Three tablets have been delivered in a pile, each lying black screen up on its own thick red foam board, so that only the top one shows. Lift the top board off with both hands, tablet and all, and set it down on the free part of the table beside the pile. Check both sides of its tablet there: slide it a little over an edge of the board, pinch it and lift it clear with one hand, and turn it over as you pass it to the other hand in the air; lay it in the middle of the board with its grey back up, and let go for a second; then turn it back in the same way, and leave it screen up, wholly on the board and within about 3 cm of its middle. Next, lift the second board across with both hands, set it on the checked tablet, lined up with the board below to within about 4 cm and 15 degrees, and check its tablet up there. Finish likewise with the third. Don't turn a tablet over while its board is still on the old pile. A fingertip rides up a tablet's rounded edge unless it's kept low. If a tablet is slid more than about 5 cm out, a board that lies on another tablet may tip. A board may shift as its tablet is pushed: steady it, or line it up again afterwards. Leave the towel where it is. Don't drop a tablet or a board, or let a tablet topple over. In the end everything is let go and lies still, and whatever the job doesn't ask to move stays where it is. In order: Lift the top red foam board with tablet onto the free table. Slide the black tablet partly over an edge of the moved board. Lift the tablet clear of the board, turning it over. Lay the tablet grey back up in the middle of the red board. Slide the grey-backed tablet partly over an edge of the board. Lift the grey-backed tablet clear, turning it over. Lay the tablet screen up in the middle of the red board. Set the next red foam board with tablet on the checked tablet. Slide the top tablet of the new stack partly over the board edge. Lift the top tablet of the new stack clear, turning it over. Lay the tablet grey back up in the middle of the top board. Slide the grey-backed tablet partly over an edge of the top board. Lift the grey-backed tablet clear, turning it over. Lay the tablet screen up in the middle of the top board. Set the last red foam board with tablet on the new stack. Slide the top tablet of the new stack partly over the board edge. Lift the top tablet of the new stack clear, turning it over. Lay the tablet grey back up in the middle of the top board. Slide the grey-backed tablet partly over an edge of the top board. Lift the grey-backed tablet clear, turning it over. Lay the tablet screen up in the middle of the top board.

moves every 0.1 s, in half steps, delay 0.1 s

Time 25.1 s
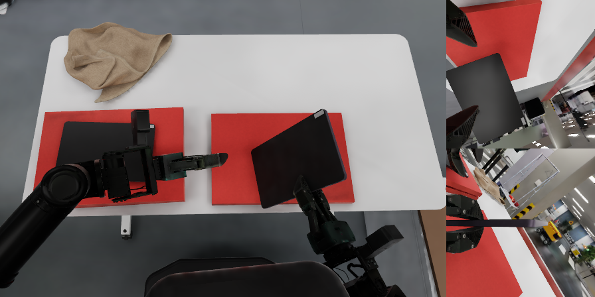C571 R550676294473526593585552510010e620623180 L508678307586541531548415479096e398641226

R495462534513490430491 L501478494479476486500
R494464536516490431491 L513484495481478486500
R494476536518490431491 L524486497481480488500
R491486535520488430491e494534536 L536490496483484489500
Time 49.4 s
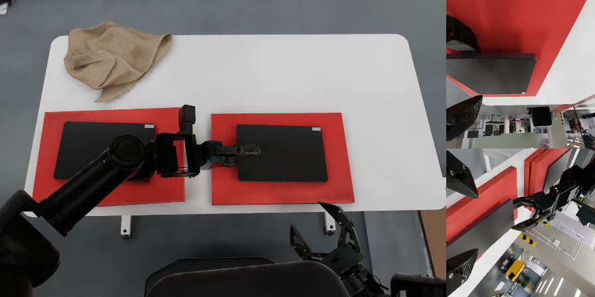C571 R552692279448524582568453556085e634610211 L530704314584552514552415501081e418643252

R501496514483492516500 L509504504501500522514
R501496514483492516500 L493500504501500514505
R501496514483494518500 L482496504
R501494514483494518500 L473488506
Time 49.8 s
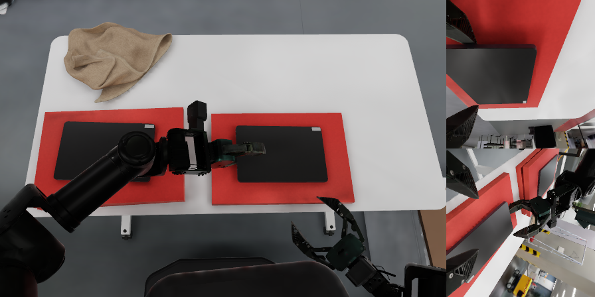C571 R551693280442528576569468565085e635608212 L530705314578561514562421501095e419643253

R501496512483492516500 L469482507
R499494515483492516500 L465462508
R499494515483494516500 L462446506
R495492515483494516500 L440442507504498501500
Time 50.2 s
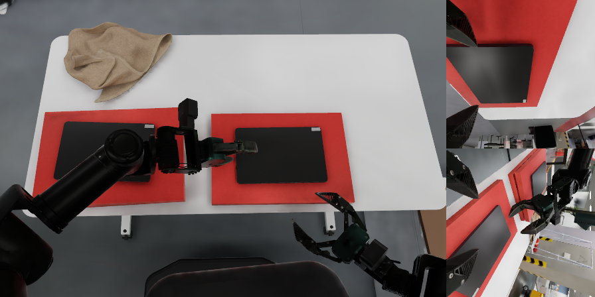C571 R551693282434531569568486572085e635607213 L524701314578561514562421501095e414641251

R489494517483492514500 L424440508
R466492524485492507500 L399438508508492507500e429470458
R443490529486492501500 L383438507510488510500e420464442
R415480533485490499500 L370448504515484513500
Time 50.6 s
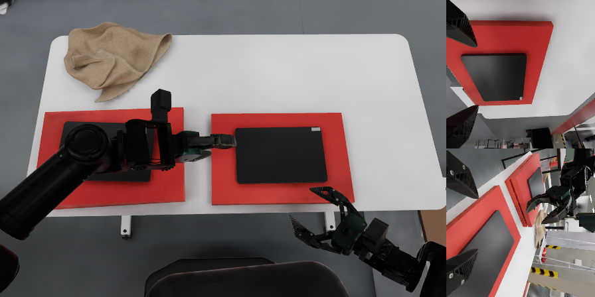C571 R545694285429537559564502577085e635607215 L505688314574564520565424500095e400633244

R405480535487490497500 L360464504518480517500
R398476539487490497500 L354488497518480519500
R398476539487490497500 L352506495518480519500
R396472539487490497500 L351516494516480519500
